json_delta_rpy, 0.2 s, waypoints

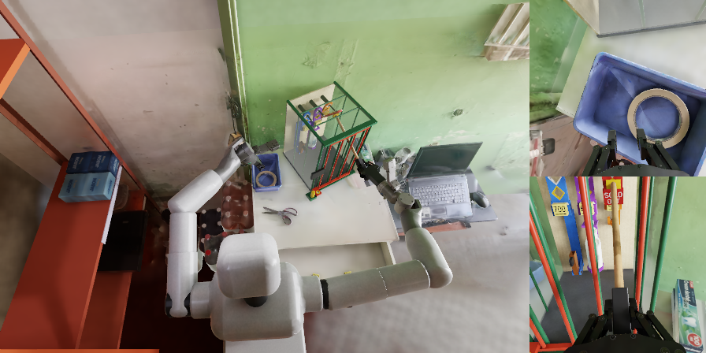R 554 -471 199, 89 42 -15, 43 -90 1, 18. L 631 -28 113, 37 -30 -88, -86 -46 -21, 25. Camera -133 -25 1241, 52 -1 -85, -5 -100 -1

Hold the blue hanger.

{"right": {"position": {"x": 5.8, "y": 6.0, "z": 1.6}, "rotation": {"roll": -0.2, "pitch": -0.2, "yaw": 0.5}, "grip": 0.00}, "left": {"position": {"x": 0.1, "y": 0.1, "z": 0.0}, "grip": 0.36}}
